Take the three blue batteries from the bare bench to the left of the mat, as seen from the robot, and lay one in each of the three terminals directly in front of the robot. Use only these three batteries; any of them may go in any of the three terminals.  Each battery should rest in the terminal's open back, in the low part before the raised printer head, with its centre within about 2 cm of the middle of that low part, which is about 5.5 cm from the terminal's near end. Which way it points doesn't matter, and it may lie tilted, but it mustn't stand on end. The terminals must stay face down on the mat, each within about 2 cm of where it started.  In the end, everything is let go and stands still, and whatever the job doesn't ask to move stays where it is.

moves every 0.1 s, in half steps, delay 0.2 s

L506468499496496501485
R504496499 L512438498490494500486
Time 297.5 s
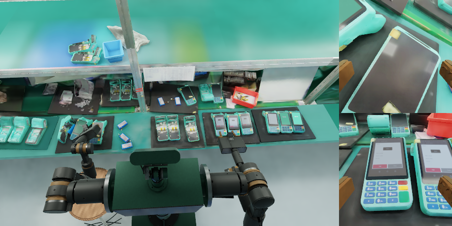C558 R589777391494536593600501507072e606786256 L377779398494566575587467536072e397797310

R504496499 L535414501490492500493
L550408498486488500500
R502496500 L570410497486490500500
L580414493486490502500
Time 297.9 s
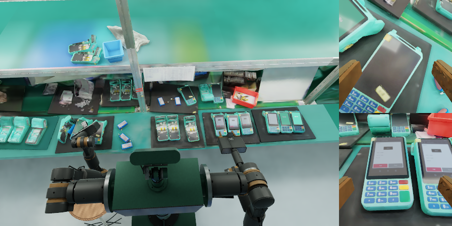C558 R589777391493536593600501507072e606786256 L381768395490573567584471545059e400790330

L550450498494496501500
L515482504e524482510
Le514498496
hold
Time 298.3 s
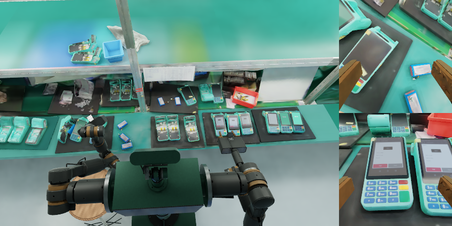C558 R589777391494536593600501507072e606786256 L393754395486578561582475551058e410775349

hold
hold
L508510501496498499500e509502494
L528532500486492498500e527510479
L552562498475484498500e546518460
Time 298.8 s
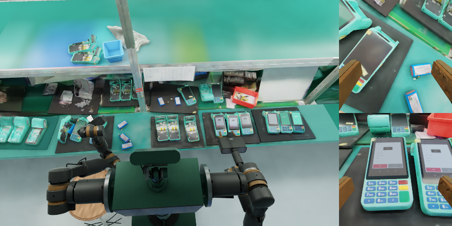C558 R589777391494536593600501507072e606786256 L393755394486578561582475552058e412775348

L573584490469478497500e562522444
L586594482465478499500e572518434
L589594476466480501500e572512432
L583584473470482503500e565506437
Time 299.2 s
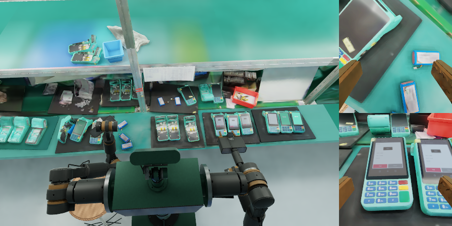C558 R589777391494536593600501507072e606786256 L405768393480588543573484566058e421778340

L567566475478488503500e551500449
L544540481486494502500e531500469
L517516491494498501500e514498488
L504504499
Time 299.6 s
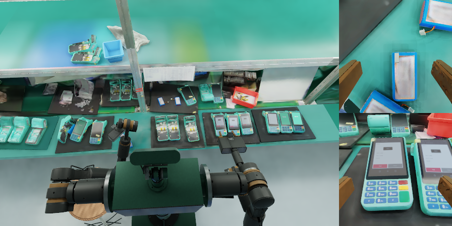C558 R589777391494536593600501507072e606786256 L420784389474594524565499576058e433780329

hold
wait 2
L504506501
L511514502
L510514500
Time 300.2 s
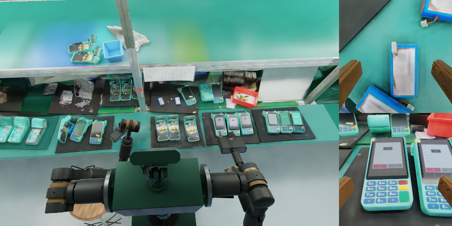C558 R589777391494536593600501507072e606786256 L421785388474594523564500577058e434780327

L508514501
L507514503
L506514501
L504512501
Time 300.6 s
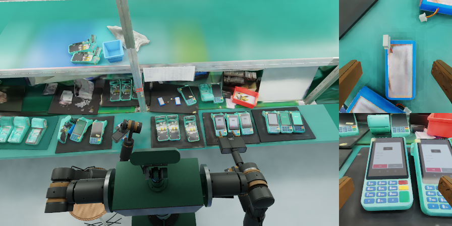C558 R589777391494536593600501507072e606786256 L423788389473594522564500577058e435780325

L502512502
L502510500
L504510499
L502510500
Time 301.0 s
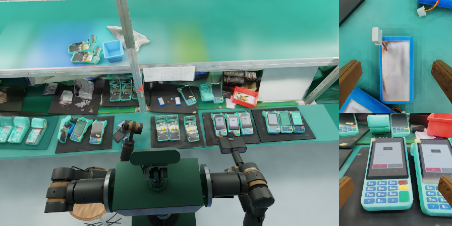C558 R589777391494536593600501507072e606786256 L424790389474594523564500577058e435781323

L500508500
L500508500
L500508500
L500506500
